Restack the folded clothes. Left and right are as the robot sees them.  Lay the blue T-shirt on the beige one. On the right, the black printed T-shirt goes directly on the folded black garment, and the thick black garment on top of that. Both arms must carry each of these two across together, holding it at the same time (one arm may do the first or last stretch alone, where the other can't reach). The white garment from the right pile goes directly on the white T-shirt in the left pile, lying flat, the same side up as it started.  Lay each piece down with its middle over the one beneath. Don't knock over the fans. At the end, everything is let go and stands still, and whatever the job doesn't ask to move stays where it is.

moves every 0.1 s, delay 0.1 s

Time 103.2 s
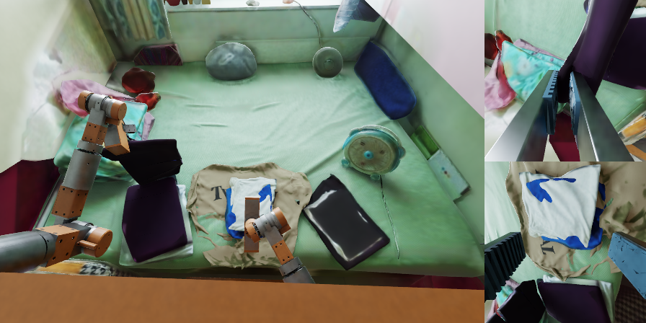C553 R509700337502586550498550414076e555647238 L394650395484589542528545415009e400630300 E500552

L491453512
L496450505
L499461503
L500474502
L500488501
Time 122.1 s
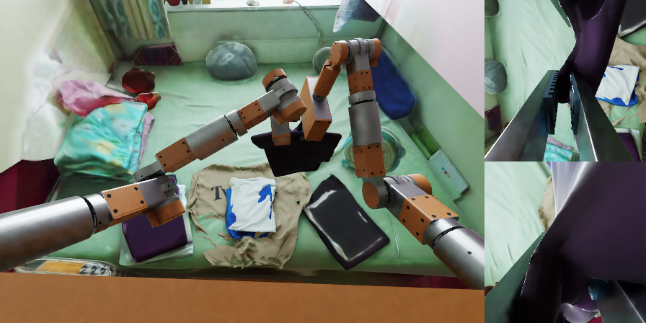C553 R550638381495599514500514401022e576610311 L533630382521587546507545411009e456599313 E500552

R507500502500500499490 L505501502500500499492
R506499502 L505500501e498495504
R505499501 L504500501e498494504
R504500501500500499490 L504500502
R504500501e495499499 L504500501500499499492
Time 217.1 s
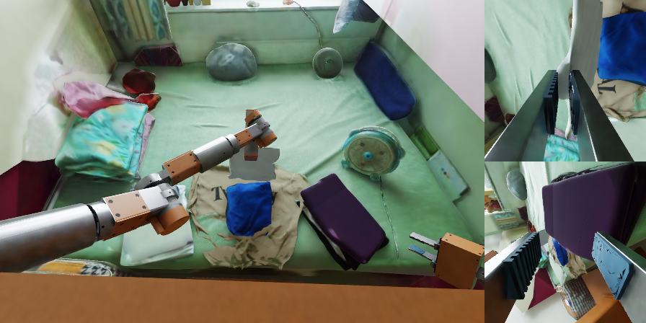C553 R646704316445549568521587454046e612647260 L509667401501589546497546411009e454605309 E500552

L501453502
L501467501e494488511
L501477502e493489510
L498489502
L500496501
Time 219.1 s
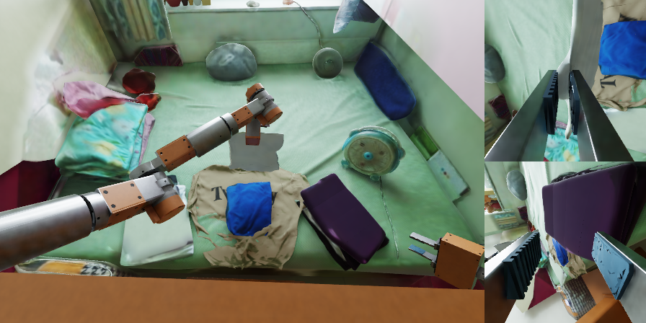C553 R646704316445549568521587454046e612647260 L509654401502589546497546411009e453601312 E500552

hold
hold
hold
hold
hold
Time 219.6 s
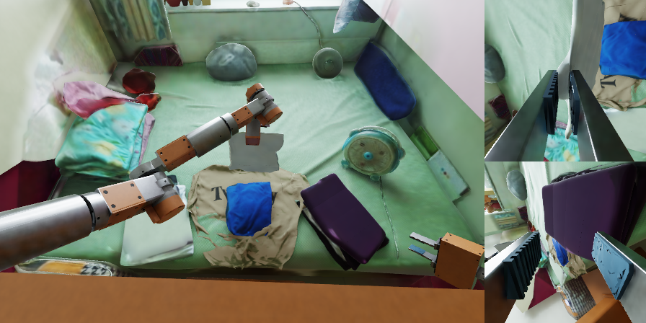C553 R646704316445549568521587454046e612647260 L509654401502589546497546411009e453601312 E500552

hold
hold
hold
hold
hold
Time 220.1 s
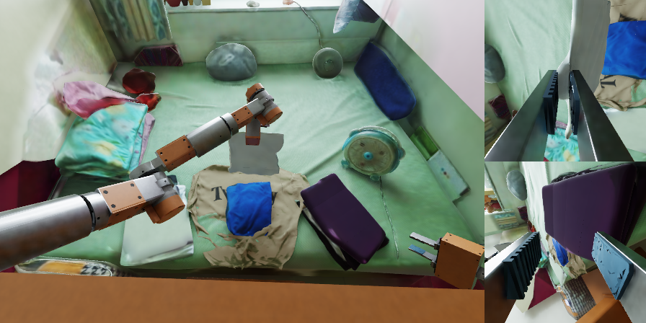C553 R646704316445549568521587454046e612647260 L509654401502589546497546411009e453601312 E500552

hold
hold
hold
hold
hold
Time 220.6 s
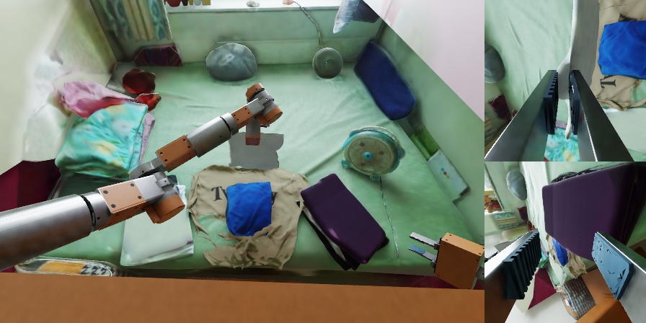C553 R646704316445549568521587454046e612647260 L509654401502589546497546411009e452603312 E500552

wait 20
L498501501e499501500
L493505501499500498492e493508498
L484510502499501495492e485520495
L472515504500501493492e477531491
L458519505500499492492e472538486
L442519507502498493492e467541481
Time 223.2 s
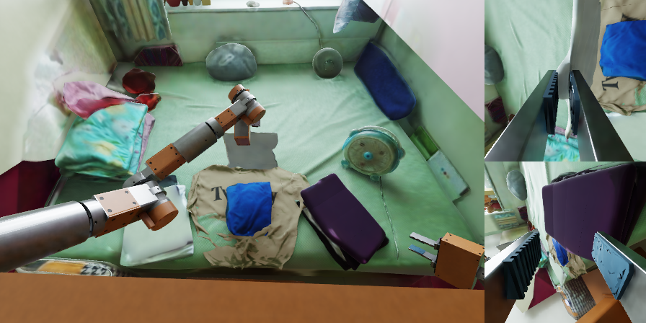C553 R646704316445549568521587454046e612647260 L498658403511588546501546411009e443613308 E500552

L425519506504496494492e463544475
L408518503506494496492e461545469
L394515498507492499492e459543464
L385510492508491502492e460538462
L384506484509491506492e462533460
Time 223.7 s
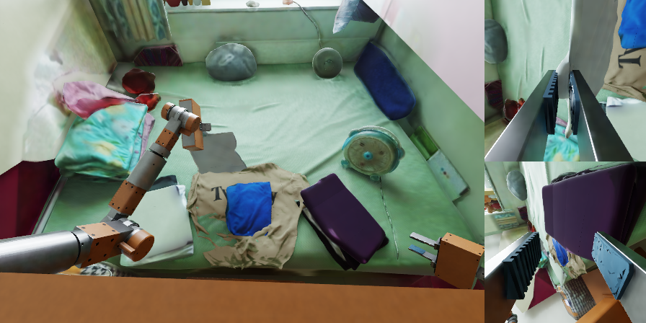C553 R646704316445549568521587455046e612647260 L448665406510581558512557418009e424634293 E500552

L385498477509491508492e464528460
L399494473507492509492e469521464
L414491473506493509492e474515470
L437491477504495507492e481510476
L463493486502497504492e489505487
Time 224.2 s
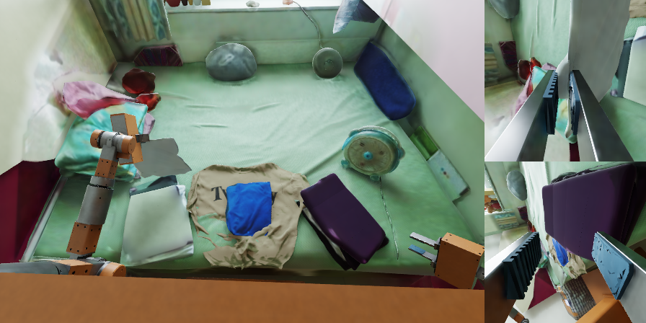C553 R646704316445549568521587455046e612647260 L397663395489573568513569428009e408646277 E500552

L486497494e496502495
L498499499
hold
hold
hold
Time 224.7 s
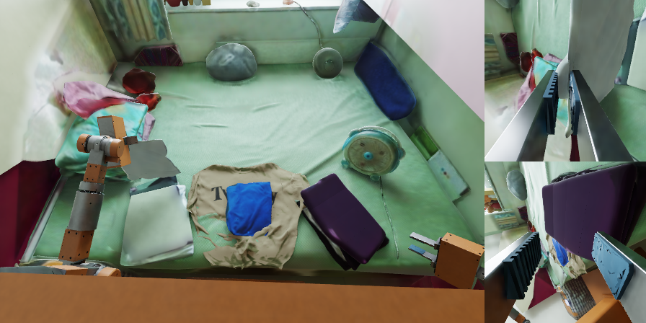C553 R646704316445549568521587455046e612647260 L394662394487572568512569429009e406647274 E500552

hold
L500506500
L500512500
L500512499
L500512498
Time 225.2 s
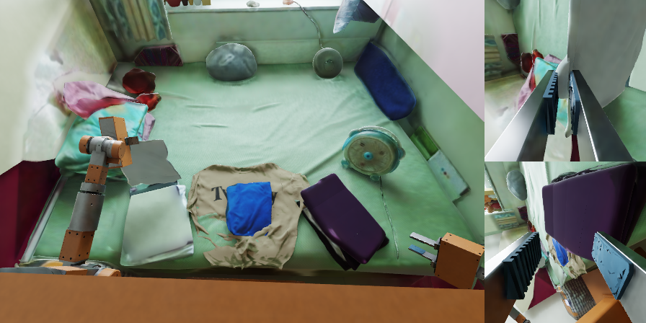C553 R646704316445549568521587455046e612647260 L394665394488572568512570429009e406647273 E500552

L500513498
L500514497
L501514496
L501514496
L500515497
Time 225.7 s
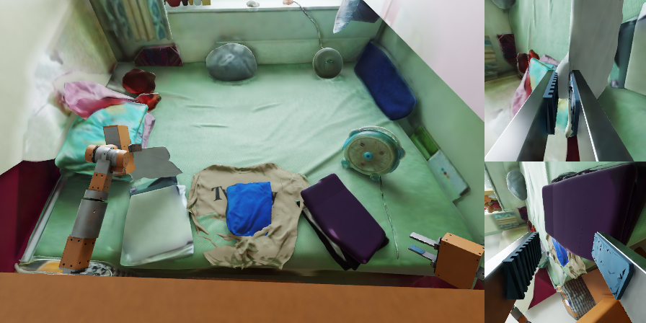C553 R646704316445549568521587455046e612647260 L395672393488572569512570429009e406649269 E500552

L500512497
L501510494
L502511492
L502511491
L502511490
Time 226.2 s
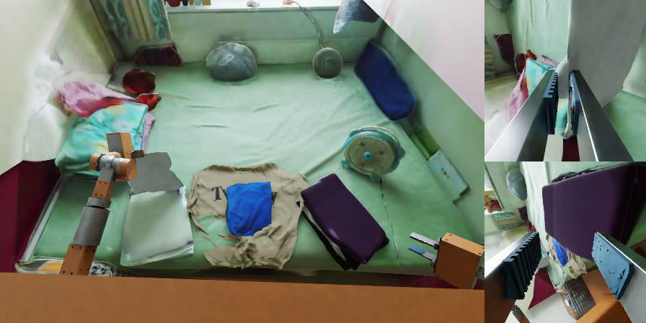C553 R646704316445549568521587455046e612647260 L395678390488572569512570429009e407650265 E500552

L502511490
L502511490
L502510491
L502508490
L502507488
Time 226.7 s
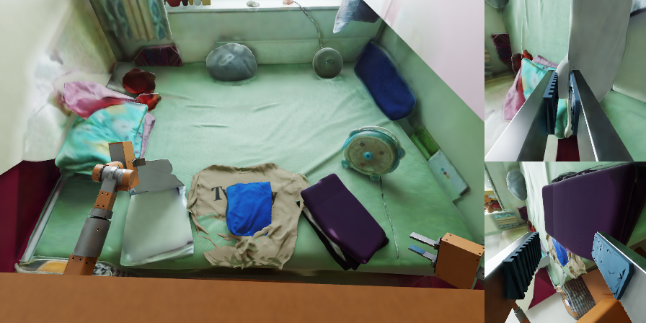C553 R646704316445549568521587455046e612647260 L396683384488572569512570429009e408652258 E500552

L503507488
L503507487
L503507487
L503507487
L503507487
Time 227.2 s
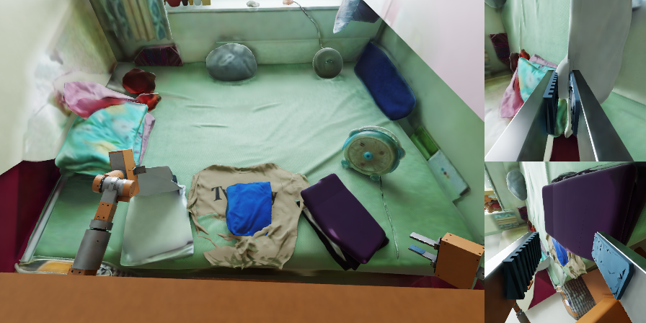C553 R646704316445549568521587455046e612647260 L397686378488572569512570429009e409654252 E500552

L502505492
L502506492
L502507489
L502508488499499500492
L503508488
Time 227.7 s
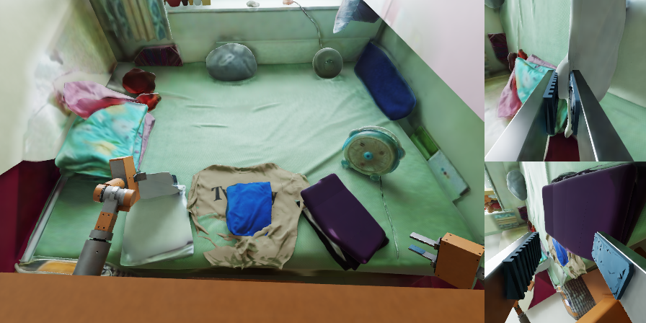C553 R646704316445549568521587455046e612647260 L397690373487572568512569429009e411654246 E500552

L503507488
L503508487
L503509488499500500492
L502506491
L502506492
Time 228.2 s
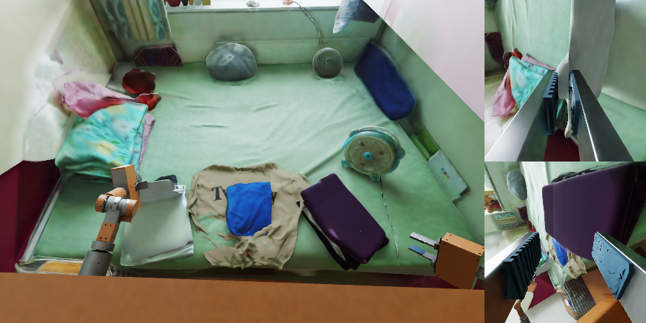C553 R646704316445549568521587455046e612647260 L399694367487573567512568428009e412655240 E500552

L502508490499500499492
L503509489
L502509489
L502509488499500500492
L502509488
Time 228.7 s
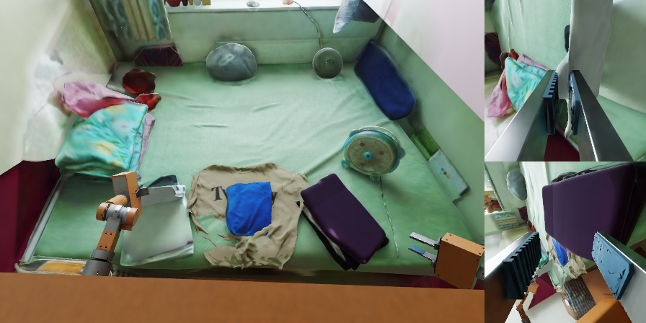C553 R646704316445549568521587455046e612647260 L400699361488574566513568427009e413655235 E500552

L503509489499500500492
L502507492
L501507493499500499492
L502509491
L502510490498500500492
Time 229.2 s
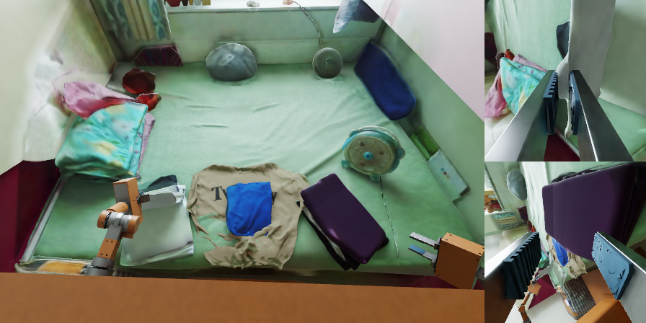C553 R646704316445549568521587455046e612647260 L401702357488574566513567427009e414655231 E500552

L502511490
L502511490
L502511489498500499492
L502510489
L501507494
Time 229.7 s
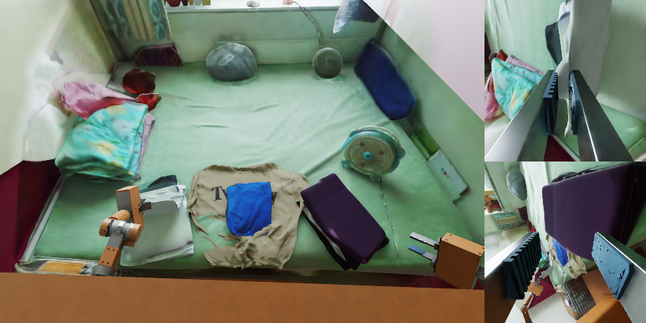C553 R646704316445549568521587455046e612647260 L402708352489576564513565425009e415655226 E500552

L502508493499499500492
L502509491
L502511490498500499492
L502511490
L502510490
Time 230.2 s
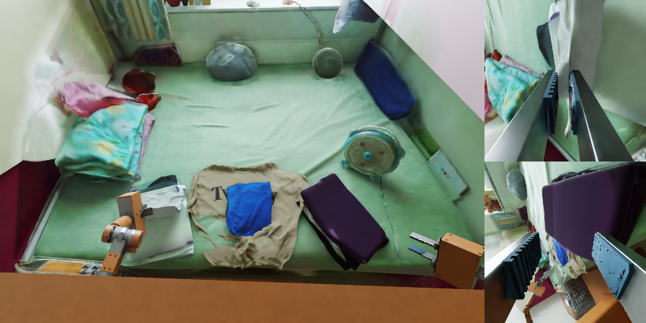C553 R646704316445549568521587455046e612647260 L403712348489578562514563424009e416654224 E500552

L502511490498500500492
L501511490
L501507494
L502507493
L502509491498500499492
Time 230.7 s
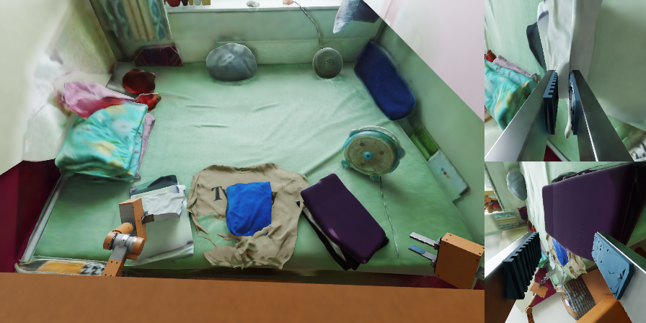C553 R646704316445549568521587455046e612647260 L403717344489578561513562423009e416654221 E500552

L502512490
L502511491
L502511490498499500492
L501511490
L502511491
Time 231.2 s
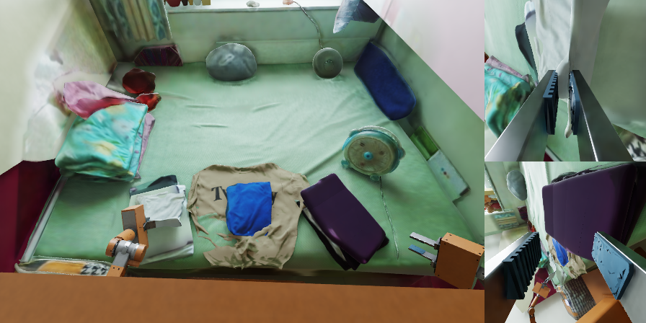C553 R646704316445549568521587455046e612647260 L404723339489580559514560421009e417653218 E500552

L501508492499500499492
L501508493
L502510492498500500492
L502512490
L502511491
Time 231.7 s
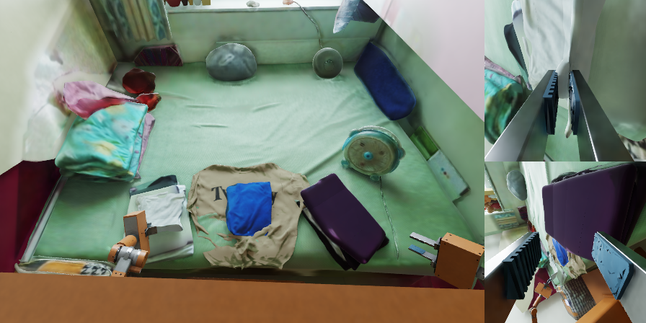C553 R646704316445549568521587455046e612647260 L405728335490582557514558420009e418653216 E500552

L502511490498500499492
L502511491
L501511492498500500492
L501509493
L501508493
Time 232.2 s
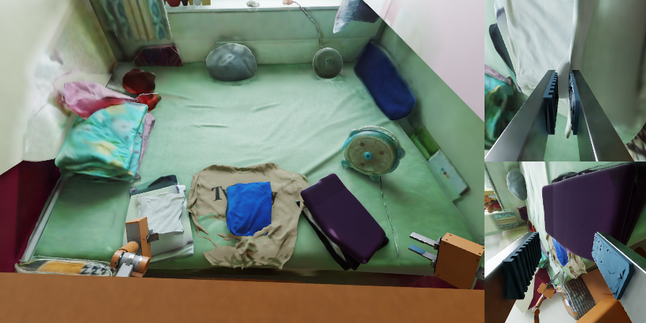C553 R646704316445549568521587455046e612647260 L406734331490583555514555418009e418652214 E500552

L501509492499499499492
L502510492498499499492
L502508494
L501507494498500500492
L501507494
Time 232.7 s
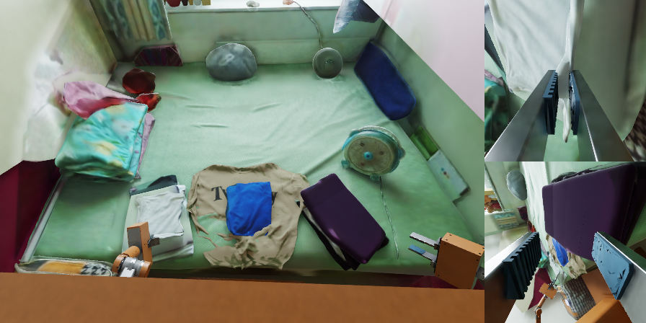C553 R646704316445549568521587455046e612647260 L406738328490585553515553417009e419652213 E500552

L501506495
L501505495
L501505496499500499492
L501505496
L500504497
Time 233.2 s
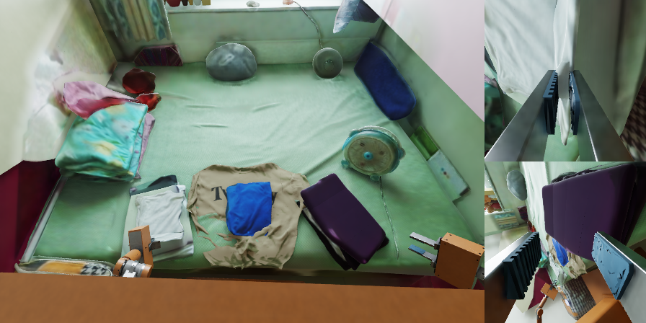C553 R646704316445549568521587455046e612647260 L407741325491585551515552416009e419652213 E500552

L500503497
L500502498
L501502498499500500492
L501502498
L501503498
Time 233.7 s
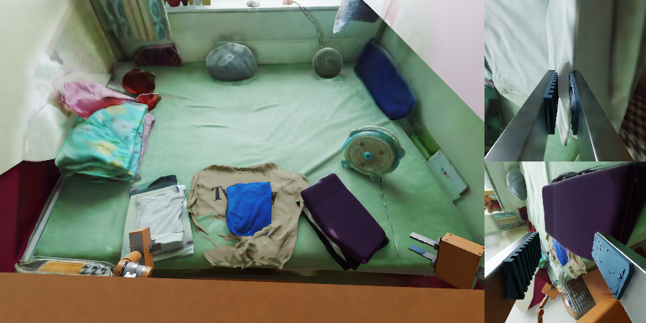C553 R646704316445549568521587455046e612647260 L407742324491586551514552416009e419652213 E500552

L500503497499499500492
L500503497
L501503498
L501503497499500499492
L500502497
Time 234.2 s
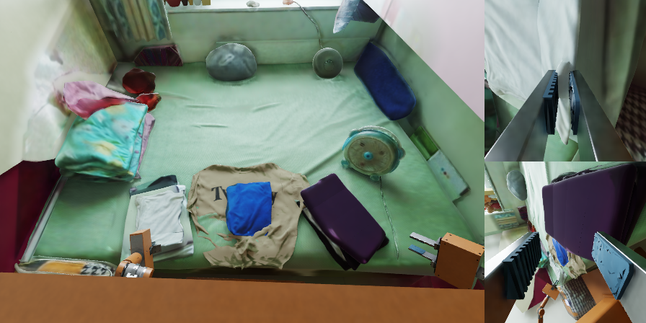C553 R646704316445549568521587455046e612647260 L407744323491586549515550415009e419652213 E500552

L500502498
L500503498
L500503498
L500501498
hold
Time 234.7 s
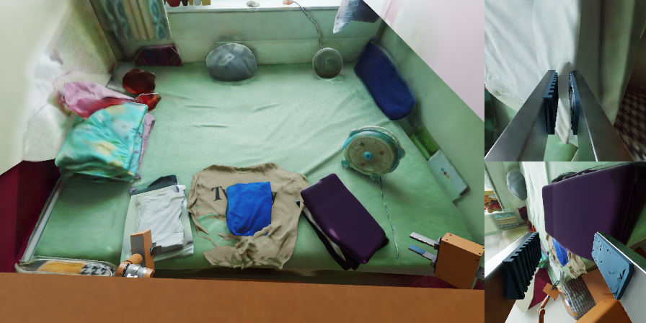C553 R646704316445549568521587455046e612647260 L408745322491587549515550415009e419652213 E500552

hold
hold
L500500500499500500508
hold
L501500500500499500514
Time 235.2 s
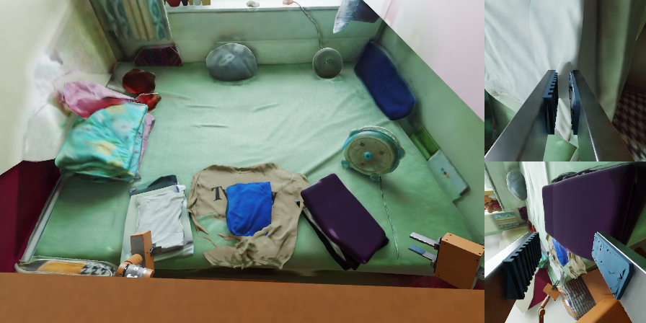C553 R646704316445549568521587455046e612647260 L407745321491587548515549414013e419652212 E500552

L501500500499499500510
L501496499499500499516
L501493498499500500511
L501485494499500500507
L502478491
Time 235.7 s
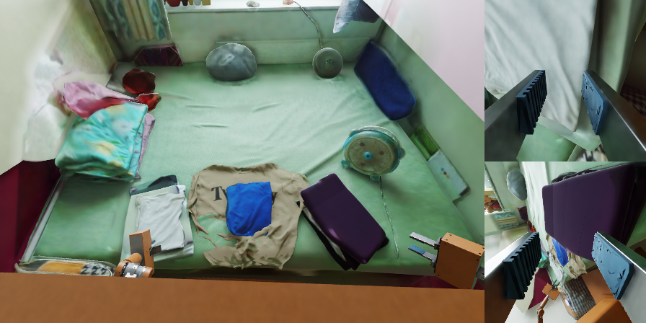C553 R646704316445549568521587455046e612647260 L408741321491587548517549414033e419651211 E500552

L503469489
L503462488
L502457490
L502454491
L502454491
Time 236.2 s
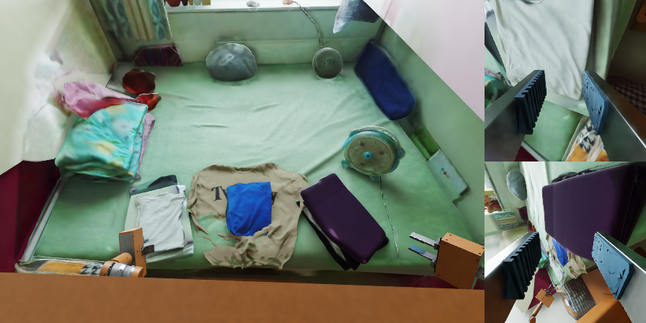C553 R646704316445549568521587454046e612647260 L408718315491588548516548414033e420649202 E500552

L502456492
L502469494
L501480497
L500490498
L500497499
